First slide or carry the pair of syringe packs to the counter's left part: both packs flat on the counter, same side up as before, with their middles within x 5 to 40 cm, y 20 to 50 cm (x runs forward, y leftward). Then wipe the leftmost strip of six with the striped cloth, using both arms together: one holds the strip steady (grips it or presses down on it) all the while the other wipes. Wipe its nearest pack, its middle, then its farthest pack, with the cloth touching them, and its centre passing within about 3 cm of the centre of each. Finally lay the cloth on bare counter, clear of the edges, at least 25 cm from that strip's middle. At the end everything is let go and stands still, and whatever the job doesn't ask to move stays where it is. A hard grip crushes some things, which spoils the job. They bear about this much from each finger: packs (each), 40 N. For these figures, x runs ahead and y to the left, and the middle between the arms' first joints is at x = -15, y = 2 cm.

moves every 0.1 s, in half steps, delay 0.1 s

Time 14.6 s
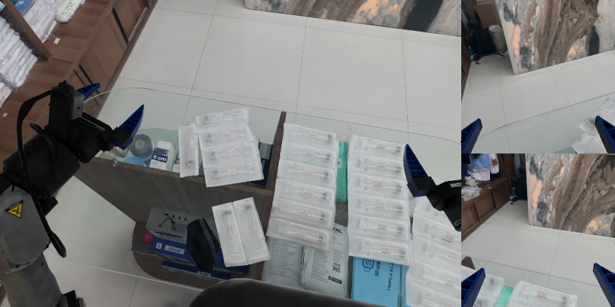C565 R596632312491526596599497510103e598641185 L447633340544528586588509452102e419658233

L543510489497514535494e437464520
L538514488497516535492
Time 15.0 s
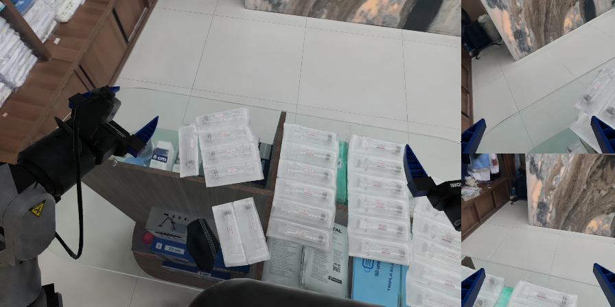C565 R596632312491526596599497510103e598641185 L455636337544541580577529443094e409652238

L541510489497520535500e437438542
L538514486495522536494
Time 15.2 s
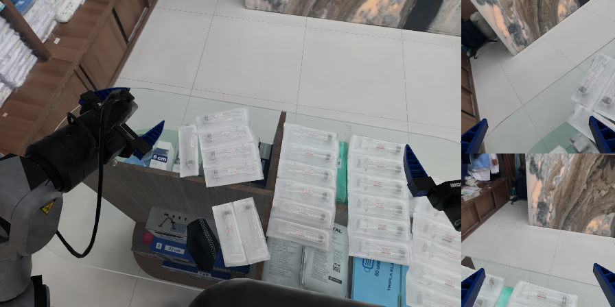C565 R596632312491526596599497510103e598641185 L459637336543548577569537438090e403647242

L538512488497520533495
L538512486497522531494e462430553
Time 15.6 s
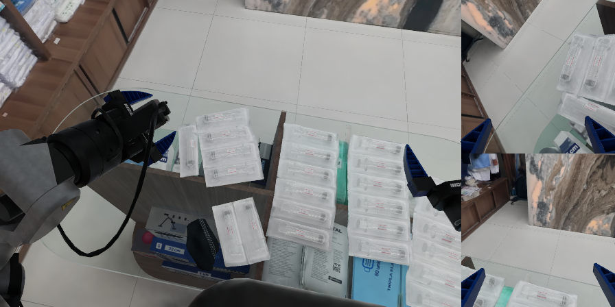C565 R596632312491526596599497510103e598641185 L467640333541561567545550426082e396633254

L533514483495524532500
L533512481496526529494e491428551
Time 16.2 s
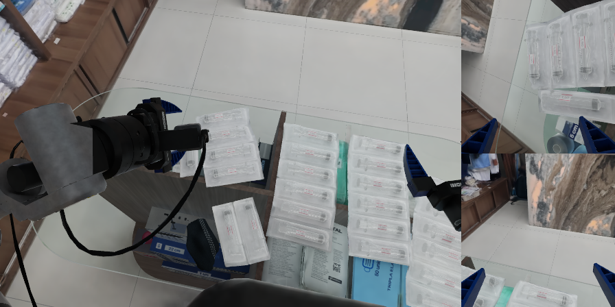C565 R596632312491526596599497510103e598641185 L476644327537576553509554416072e395616268

L529512473498526527500e519444541
L525512474500528527500
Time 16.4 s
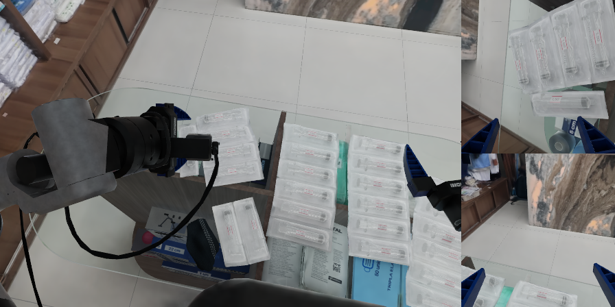C565 R596632312491526596599497510103e598641185 L480646323534581548492553415069e398611273

L525514472498528527500
L524514468497528525494
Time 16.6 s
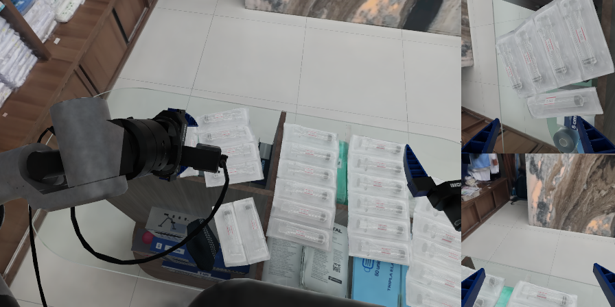C565 R596632312491526596599497510103e598641185 L482647321531584545481551416069e400608276

L526514468497530525494
L522514467497530525494e531442532
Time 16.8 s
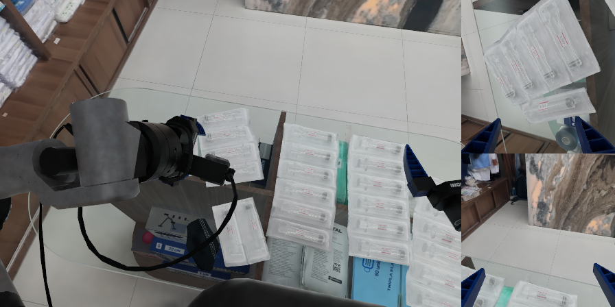C565 R596632312491526596599497510103e598641185 L484649317528587540468548418065e403605280

L520514467497530525500e535444529
L519514465497530523500
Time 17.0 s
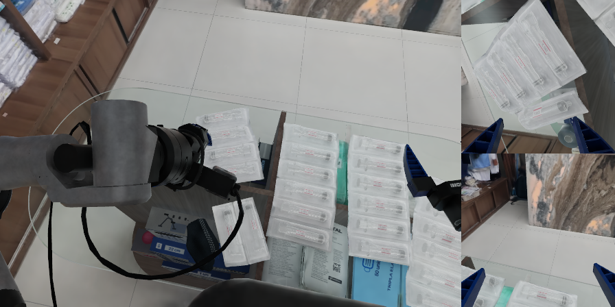C565 R596632312491526596599497510103e598641185 L487651313524590536454543422062e407600283

L523514462497530523500
L520514461494530522495e544458523
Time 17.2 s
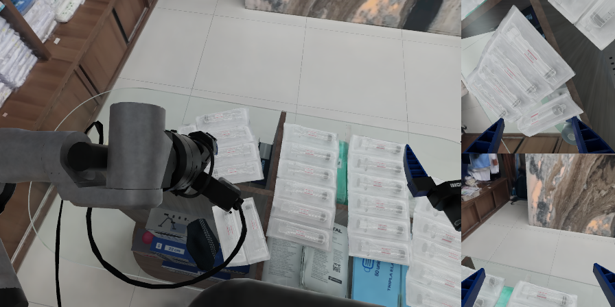C565 R596632312491526596599497510103e598641185 L489653310520592532443538427061e411596285

L518514461494532522495
L518514461494532520494
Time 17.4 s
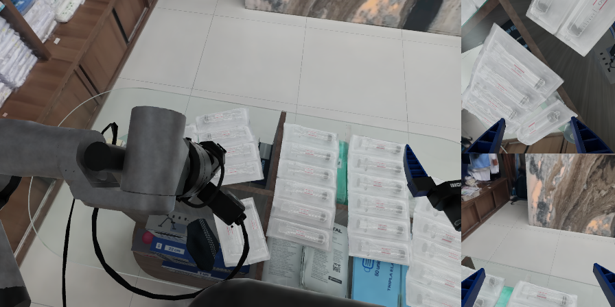C565 R596632312491526596599497510103e598641185 L491654305516595528432531434058e415593288

L520516459492532520500e549470518
L518514461492530520495e550468516
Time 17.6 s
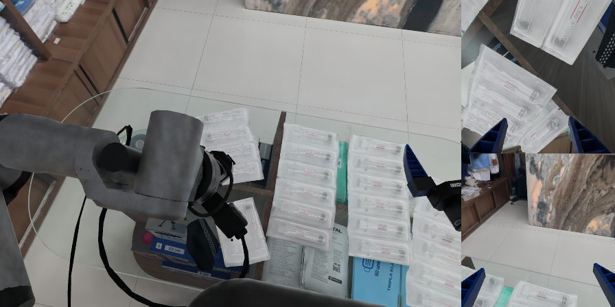C565 R596632312491526596599497510103e598641185 L493656300511597523420522444054e421590290

L519514463492532518500
L511508477494520511500
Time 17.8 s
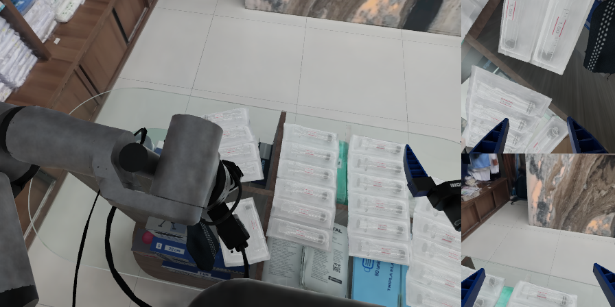C565 R596632312491526596599497510103e598641185 L495657297508598520415517451051e425588292

L510508479494516509500
L511510477494520509500e529468504
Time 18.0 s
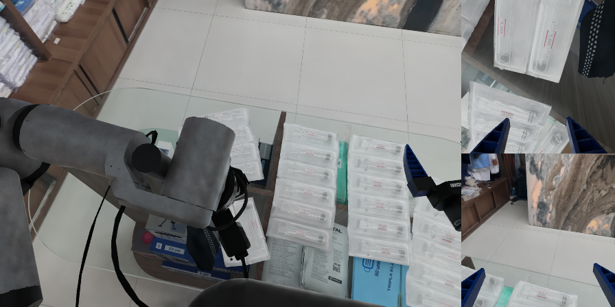C565 R596632312491526596599497510103e598641185 L496659294505599516410511458051e429587293

L511510475494518509500e531460502
L504504491497510507500
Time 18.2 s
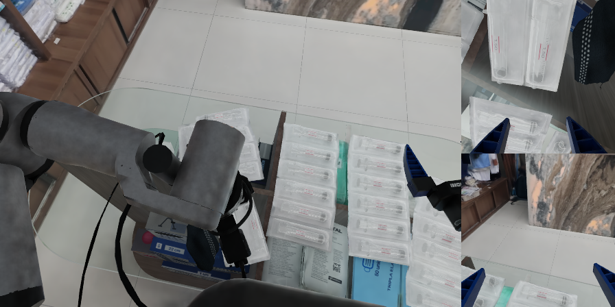C565 R596632312491526596599497510103e598641185 L497660291503599513407507464051e431585293

L504504491497508505495
L506504489497510505495e518474498
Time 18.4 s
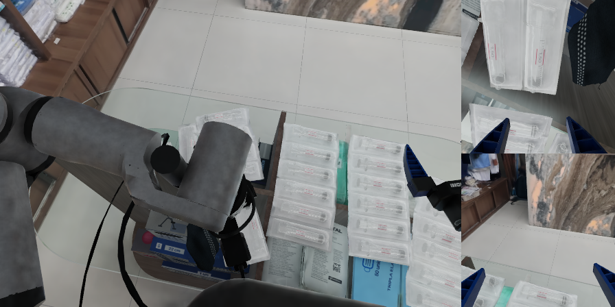C565 R596632312491526596599497510103e598641185 L497660290502599513406506466050e433583293

L505504487497510505500e520464496
L505502493497510505500
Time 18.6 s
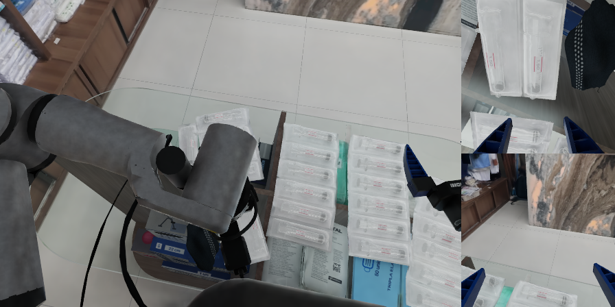C565 R596632312491526596599497510103e598641185 L498661288501599511405504470046e435581293

L506504491497510505500
L506504489497508505500
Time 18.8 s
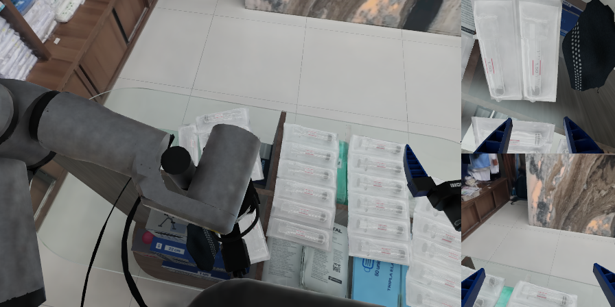C565 R596632312491526596599497510103e598641185 L499661287499600510403502474046e437579293

L504504491497508505500e519466492
Le510464492
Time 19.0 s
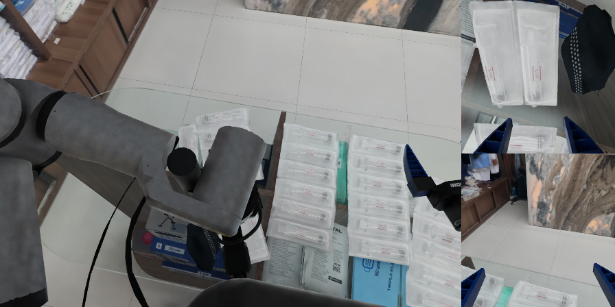C565 R596632312491526596599497510103e598641185 L499662286498600508403500477046e438577293

L499498504
hold
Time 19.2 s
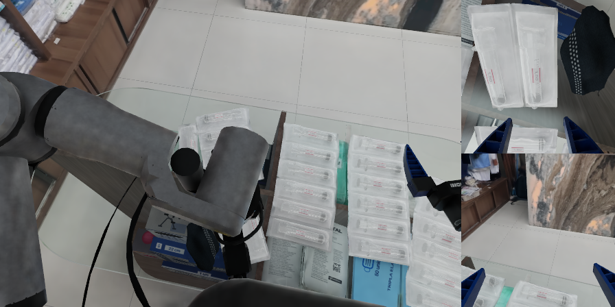C565 R596632312491526596599497510103e598641185 L499662286498600508402499478046e439575292

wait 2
L500530500
L498558502
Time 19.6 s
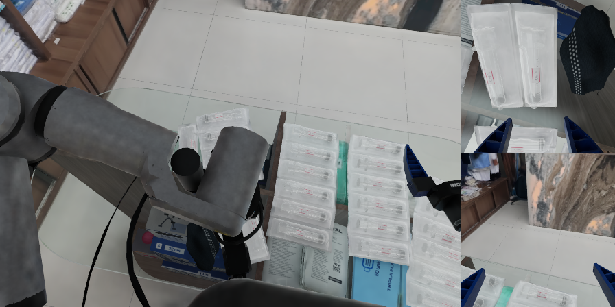C565 R596632312491526596599497510103e598641185 L500662286498600509403500478046e440576292

L496566499
L497540497e511502502
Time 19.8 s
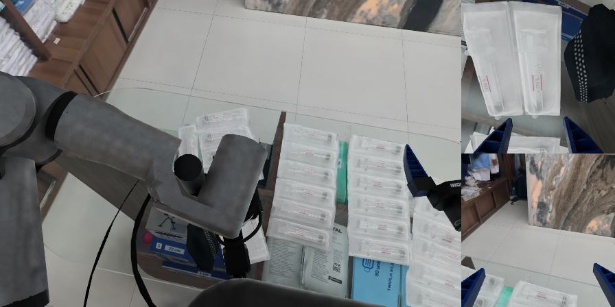C565 R596632312491526596599497510103e598641185 L499669287498600509402500478046e440578293

L498532498e510496500
L498532502
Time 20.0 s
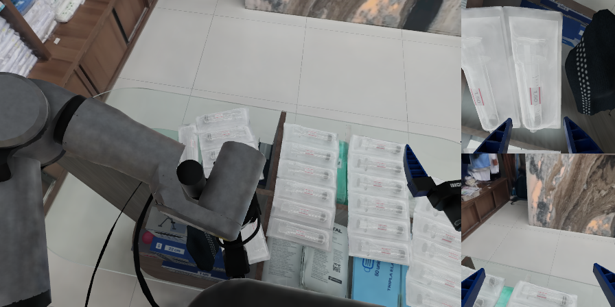C565 R596632312491526596599497510103e598641185 L499673286498600508402500478046e442579293

L498532500
L498524500
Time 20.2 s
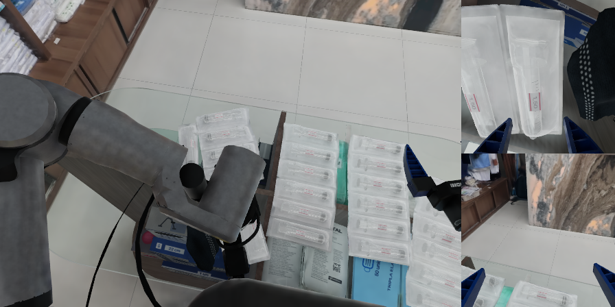C565 R596632312491526596599497510103e598641185 L499676286498600509402500478046e442580294

L500520500
L500518500
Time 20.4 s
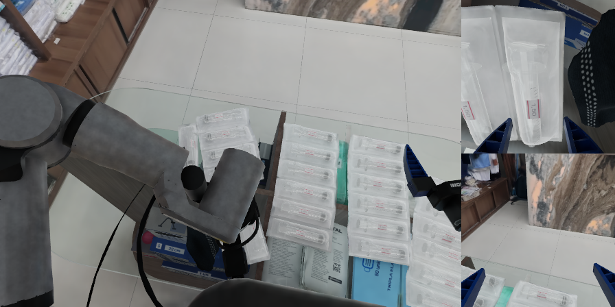C565 R596632312491526596599497510103e598641185 L499678286498600508402499478046e443581294

L500518500
L500516500
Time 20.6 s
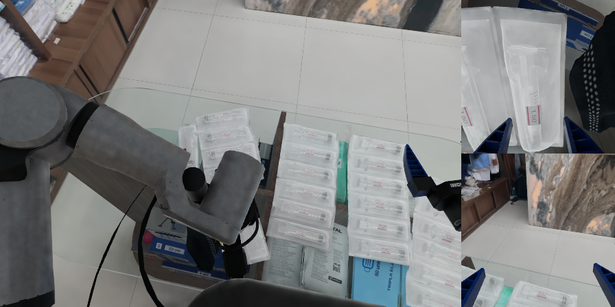C565 R596632312491526596599497510103e598641185 L499680286498600508402499478046e443582294

L500514500
L500514500
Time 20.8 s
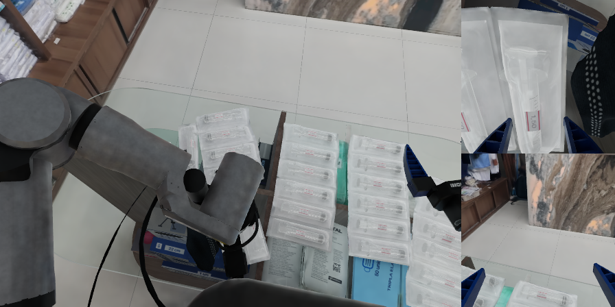C565 R596632312491526596599497510103e598641185 L499681286498600508402499478046e443583294

L500512500
L500508500500498500494
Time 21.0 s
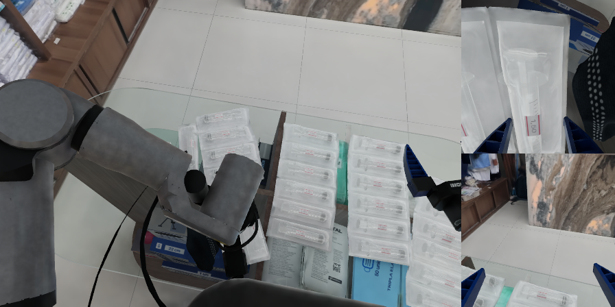C565 R596632312491526596599497510103e598641185 L499682286497600508402499478046e444584294

L500504500500498500494
L500502500500500500488
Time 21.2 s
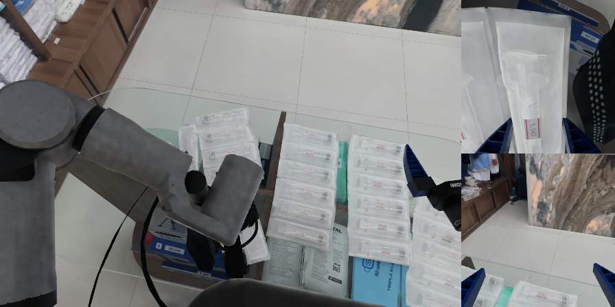C565 R596632312491526596599497510103e598641185 L499683286497600508403499477042e444584294

L500502500500500500488
L500502500500500500488
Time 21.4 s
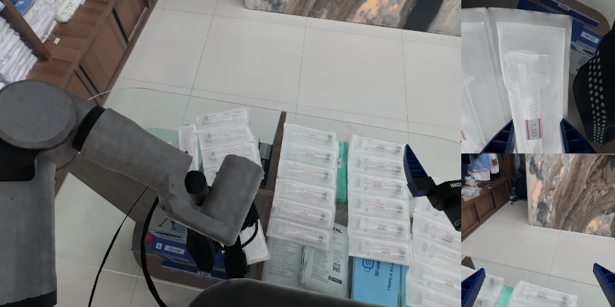C565 R596632312491526596599497510103e598641185 L499683286497600508403499477037e444584294

L500502500500500500488
L500500500500500500494
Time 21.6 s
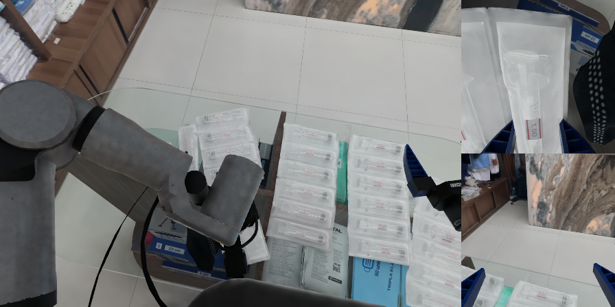C565 R596632312491526596599497510103e598641185 L499683286497600508403499477036e444584294

L500500500500500500494
L500502500500500500494
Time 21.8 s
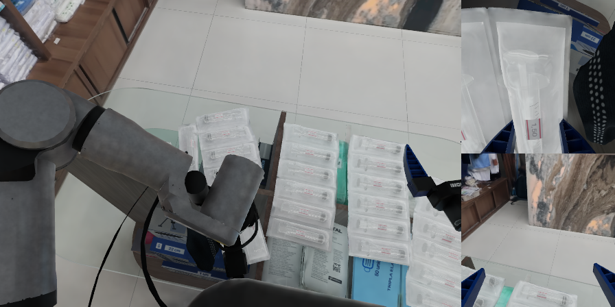C565 R596632312491526596599497510103e598641185 L499683286497600508403499477036e444584294

L500500500500500500504
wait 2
R489510488495490497495 L500470500
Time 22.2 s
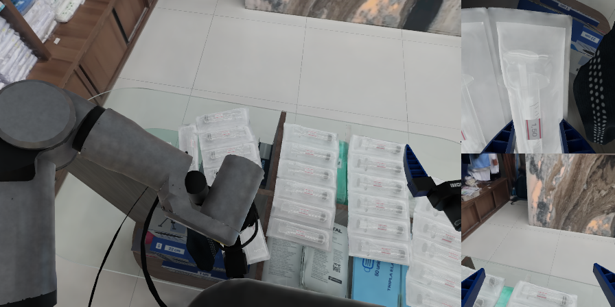C565 R596632312491526596599497510103e598640184 L499683286497600508403499477036e444584294

R479520478491480494495 L500440500
R487522478491484494500 L505436503
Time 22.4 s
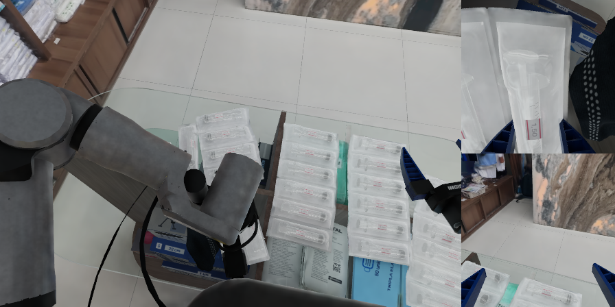C565 R594633311485528595599496516100e600639183 L499680286497600508403499477036e443582294

R484524475488482492493 L493442508502506498500
R474530467486474491493 L480440510500510498500
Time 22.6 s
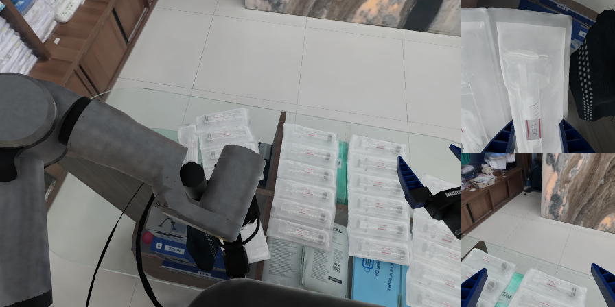C565 R592635308480531593597495523097e602635181 L499674286497600508402499478036e441579293

R476532464486472491490 L457458519502520500500
R476532464488472492493 L441480523502532500500e428480481
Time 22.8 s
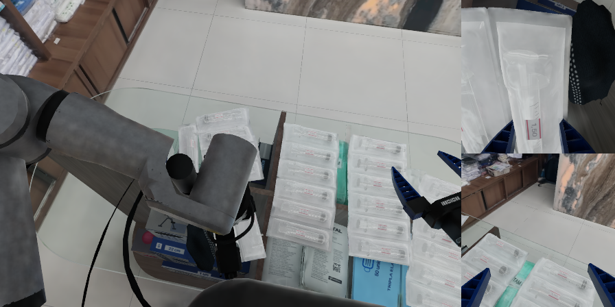C565 R588638305471537589594493534091e604632180 L496668288498600508401500484036e436576292

R476530466488472492491 L431496523500534500500
R477530468489472494494 L430500525498532500500
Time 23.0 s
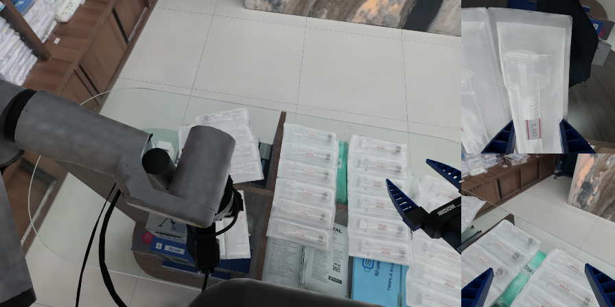C565 R585641301463541583589492544085e606630180 L489667290499600508400500497036e429574290

R488518480493482495500 L454500516498518500500
R486518481493484497493 L454500514500518500500
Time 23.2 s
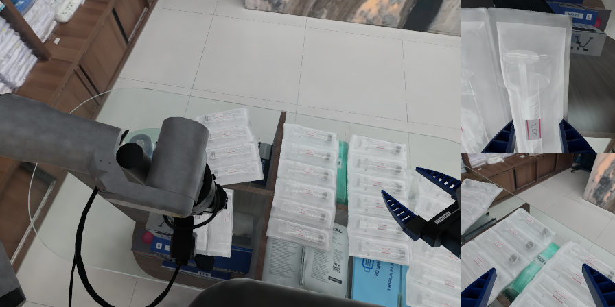C565 R583644298456545578585492552082e607628180 L483667293500600508400499507036e421574287

R474524473493474495493 L443502518500530500500
R481520479493482497500 L454502516500518500500
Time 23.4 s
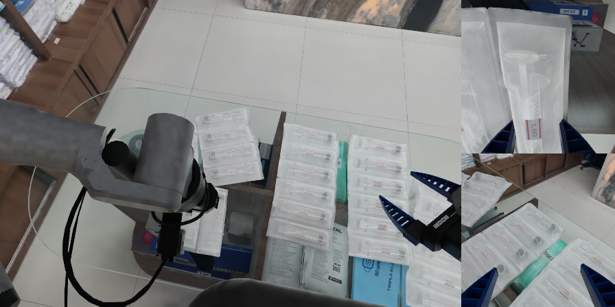C565 R580647294449548572579492561076e608627181 L476667295501600508402499520036e415574285

R484520481493482497493 L454500514500518498500
R473524471493474495493 L443500518500530498500
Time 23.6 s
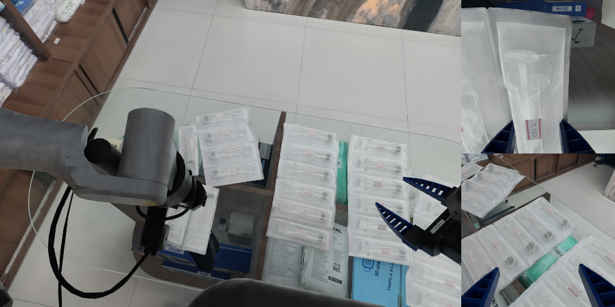C565 R579648293447549569576492564074e609627182 L473668296502600508403500524036e411574282

R482518481495482497500 L452502514500518500500
R482518481496480499494 L454502516500518500500
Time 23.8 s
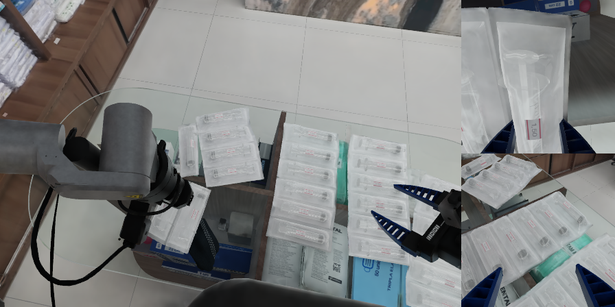C565 R576650290442552563570493571069e610626183 L468668298503600508406500534036e406575279

R475524471493472497494 L443500520500530500500
R483518479493482497500 L454500516500518500500
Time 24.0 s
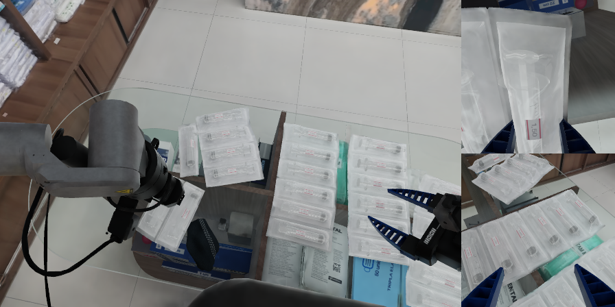C565 R574652288437553557564493577066e610626184 L463668300503600508410500544036e402575276

R479518480496480499493 L456502516500518500500
R471526469494470499493e520474518 L443506520500530498500
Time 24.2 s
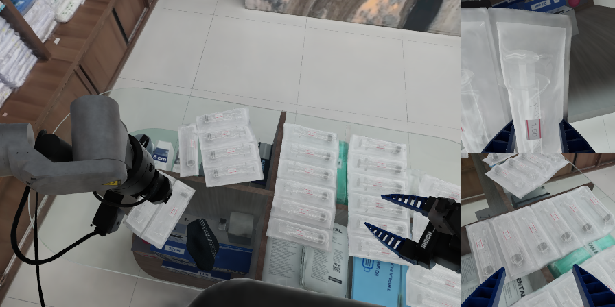C565 R571655285433555550556494582061e612625186 L457668302504600507415499553036e398575272

R470530465492468500490e525466523 L443516518500526498500
R472534465491468498493 L454524514500518500500
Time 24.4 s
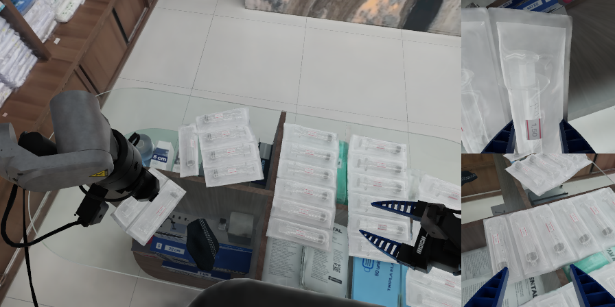C565 R569657282428556542548496587057e613623188 L452669304505600507420500560036e396575269

R472530467494470499491 L475530507500508500500
R476522474496474501494e518476525 L487532505
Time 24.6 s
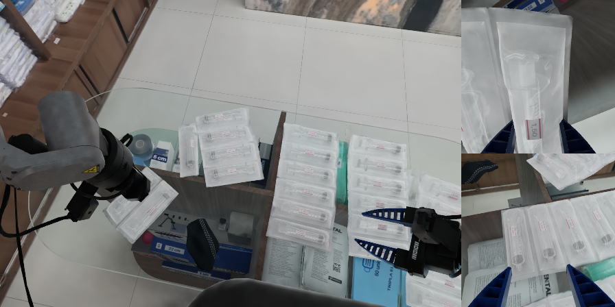C565 R566660278425557532538498592051e615621191 L448672305506600507424500565036e394576268

R481518479496480501500e519466522 L494530501
R493514487496490499500 L496516501e497516503
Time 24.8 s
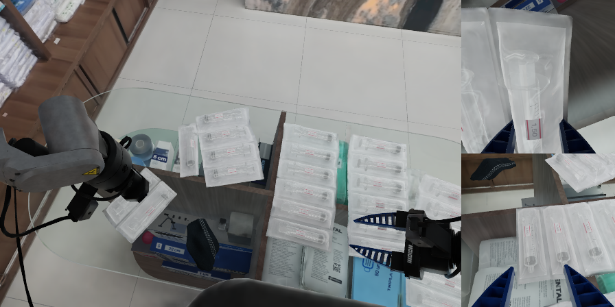C565 R563662276422557525530499596047e616619193 L447676306506600507424500565036e394577268

R497504497 L500512500e497514503
L502514500
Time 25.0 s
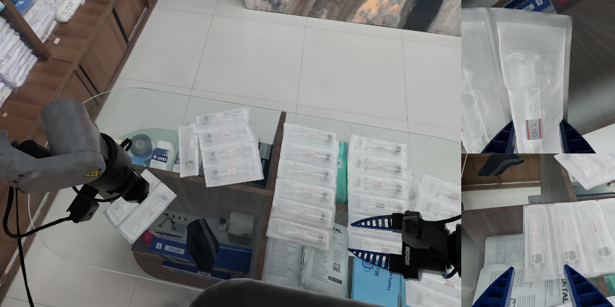C565 R563663275421557522527500596047e617618194 L447677306505600506424500565036e394579268

Re513470501 L502514500
Re513464501 L500514500
